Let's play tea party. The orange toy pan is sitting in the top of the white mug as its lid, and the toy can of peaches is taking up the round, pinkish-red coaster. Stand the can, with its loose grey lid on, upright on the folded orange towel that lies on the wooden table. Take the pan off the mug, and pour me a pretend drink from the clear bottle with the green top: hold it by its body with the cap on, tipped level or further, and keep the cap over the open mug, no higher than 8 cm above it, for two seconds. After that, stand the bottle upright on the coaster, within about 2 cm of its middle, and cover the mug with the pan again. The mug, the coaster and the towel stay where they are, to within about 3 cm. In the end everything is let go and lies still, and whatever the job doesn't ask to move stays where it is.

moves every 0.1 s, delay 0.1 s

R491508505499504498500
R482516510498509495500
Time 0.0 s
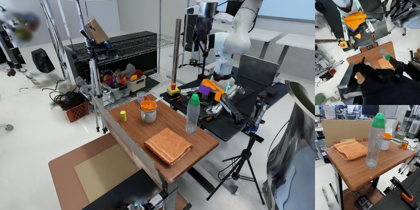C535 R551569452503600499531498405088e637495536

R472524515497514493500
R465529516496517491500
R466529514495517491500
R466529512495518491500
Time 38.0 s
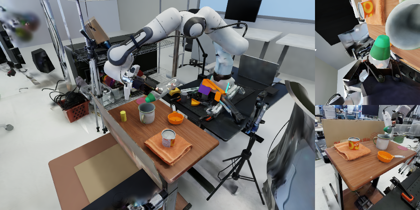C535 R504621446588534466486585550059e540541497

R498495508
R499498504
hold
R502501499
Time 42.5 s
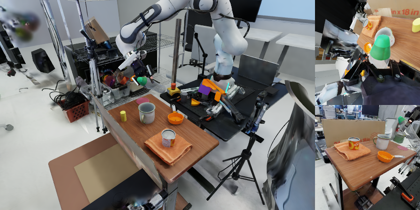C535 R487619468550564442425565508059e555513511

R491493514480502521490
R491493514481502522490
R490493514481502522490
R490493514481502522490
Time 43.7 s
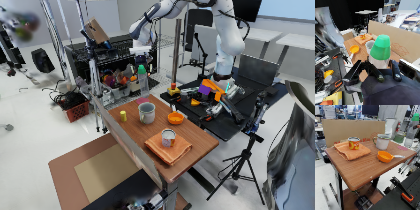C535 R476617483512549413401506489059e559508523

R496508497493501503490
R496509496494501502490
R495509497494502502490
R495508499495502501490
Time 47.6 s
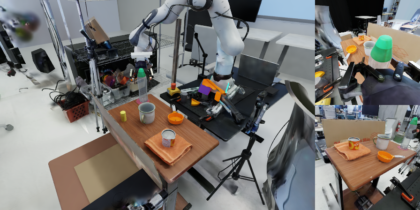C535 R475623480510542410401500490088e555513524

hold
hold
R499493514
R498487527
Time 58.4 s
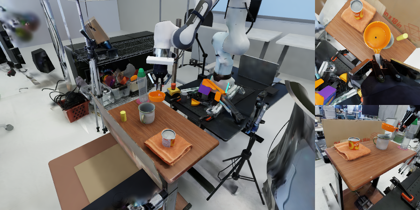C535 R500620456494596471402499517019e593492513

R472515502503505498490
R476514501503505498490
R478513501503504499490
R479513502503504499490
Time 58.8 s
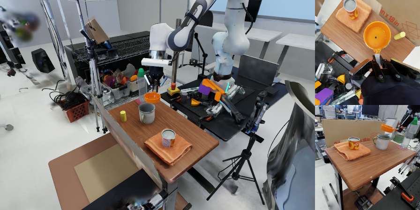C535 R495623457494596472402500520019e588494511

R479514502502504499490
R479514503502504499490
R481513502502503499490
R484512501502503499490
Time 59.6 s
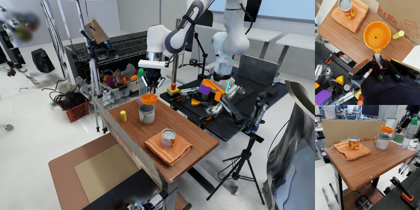C535 R492625457494596473402501522019e585495509

R489508501
R492506500
R496504499
R499501498
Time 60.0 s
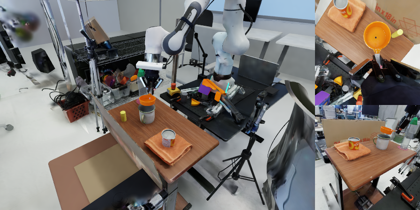C535 R489627458494596474403500524019e582496508

R501499499
R502498500
R502497501
R502498501
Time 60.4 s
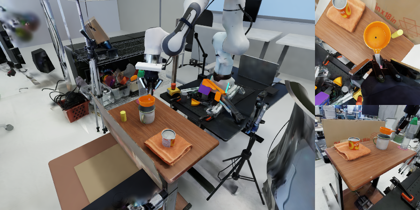C535 R488627457494597474403500524019e581496508

R502498501
R502498501
R502498501
R502498501
R502498501
R502498501
R502499501
R503499501
R503500501
R503500501
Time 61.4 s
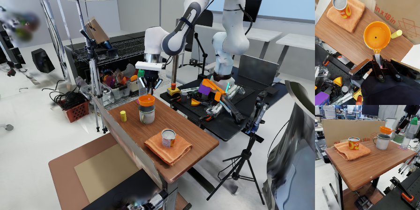C535 R488627457494596474403500524019e582496508

R502500501
hold
hold
hold
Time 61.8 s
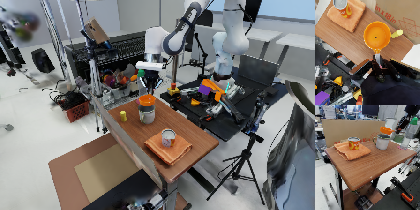C535 R489627457494596474403500524019e582496508

hold
R497511498
R495522496
R495531496
R494537495
R494534495
R493528495
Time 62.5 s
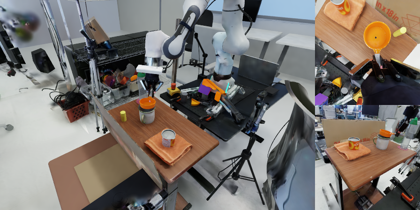C535 R489632457494597476403500524019e579498507

R493519496
R494515496
R494511496498500500530
R493509495498500500530
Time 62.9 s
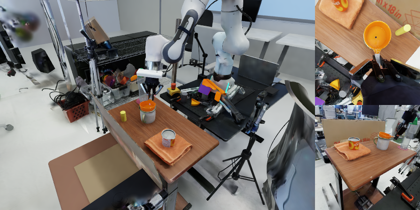C535 R489636457494597476403500524019e577499505

R493508496498499500530
R493508495498499500521
R493507495498499500512
R493507495
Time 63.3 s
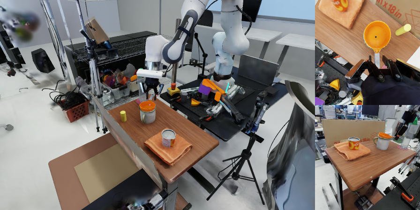C535 R489637457494597476403500524047e576499505

R493507495
R494505496
R496503498
R498501499
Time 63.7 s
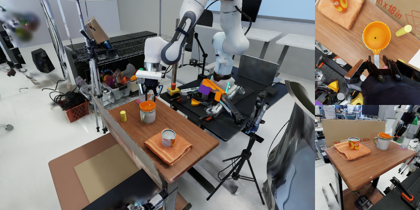C535 R488639456495597474403501524048e575500504

hold
R500498500
R501498500
R502488503
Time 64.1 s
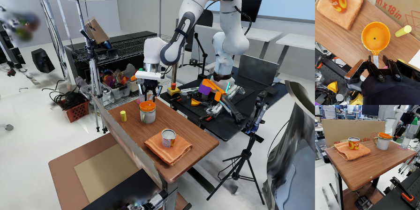C535 R487639456494596474403501524048e574501504

R503477505
R504460509500501500540
R507445513500500499540
R510440517501500499537
R512441518502501499528
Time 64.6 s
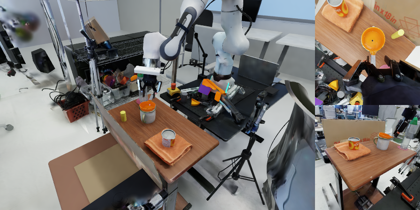C535 R486630456493596472403500523065e578498506

R513459516502501498519
R514477513503502498509
R514492511503502497500
R513500511504502497500
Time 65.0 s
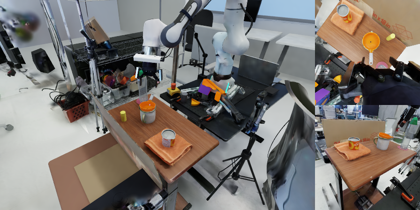C535 R485618458492595471403499523088e585495511

R512502510503501497500
R511501509503501498500
R509499507502501498500
R507497505
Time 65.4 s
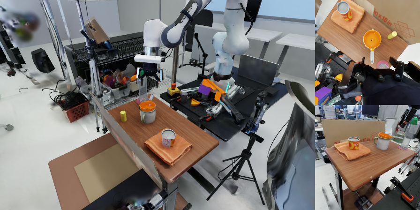C535 R487619460494596473403500523088e586494511

R505496502
R502497500
R501499498
R500501498
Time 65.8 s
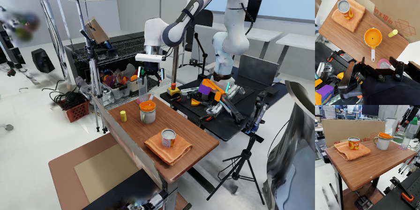C535 R489618461495596474403501524088e588494512

R500502498
R499501499
R498501499
R498501500
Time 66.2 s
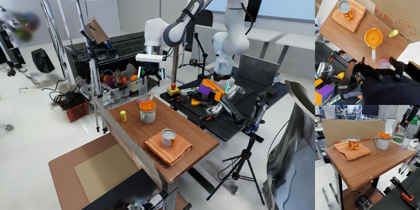C535 R489618461495596474403501524088e588494512

R498501499
R498501499
R498501499
R498501499
R498501499
R498501499
R498501499
R498501499
R498501499
R498501499
R498501499
R498500499
R498500499
R498500499
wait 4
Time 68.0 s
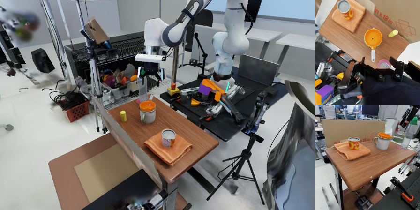C535 R489618461495596474403501524088e587494512

hold
hold
hold
hold
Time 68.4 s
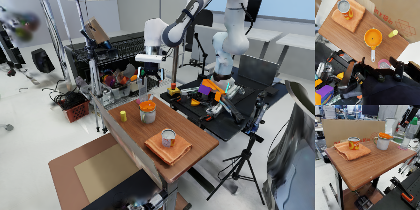C535 R488618461495596474403501524088e587494512

done
